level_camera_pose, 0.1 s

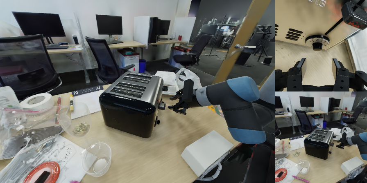R 191 350 415, -46 69 57, 30 -48 82, 43. Camera 424, 1 56 83, 100 -2 0
R548587354454569557530452582043

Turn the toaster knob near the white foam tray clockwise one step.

R546590356454569556529452583043
